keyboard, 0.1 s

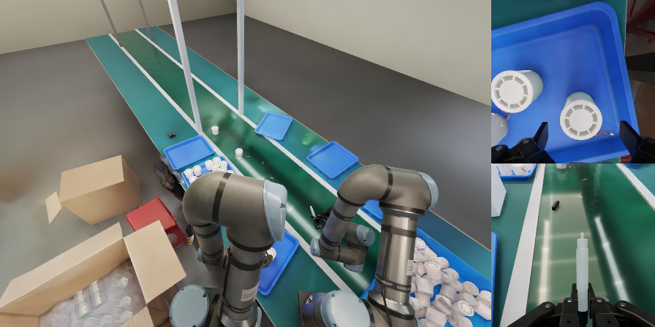R 400 1027 483, -38 70 60, 85 0 53, 14. L 43 1043 276, 0 100 -1, -79 0 -61, 87. Camera 1126, 1 76 65, 100 -1 0

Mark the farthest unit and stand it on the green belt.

R> x14 L> f9
